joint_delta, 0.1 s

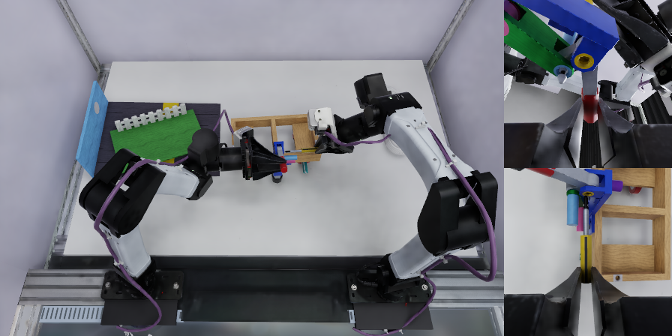R joints 12 90 75 -56 -48 -79, 307 -134 174, 5 77 -64, 98 8 18, 11. L joints -33 102 39 61 51 -118, 250 -35 196, 11 -99 -4, 49 2 87, 15. Camera -181 12 955, 48 2 -88, 1 -100 -2

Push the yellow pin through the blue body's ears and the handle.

R500500501500500500489 L502502500497505502485
